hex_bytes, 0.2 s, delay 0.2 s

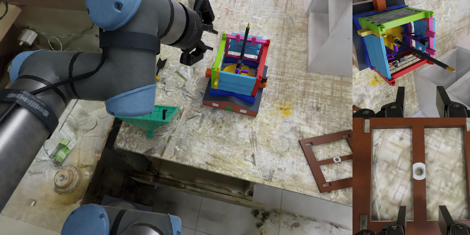R 517 819 199, -36 93 -6, -18 0 98, 33. L 25 442 393, 44 78 43, 33 -59 73, 33. Camera 885, -12 91 40, 99 13 0

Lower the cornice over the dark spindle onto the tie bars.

7FD7FF867800800800A02800800800800800800A02
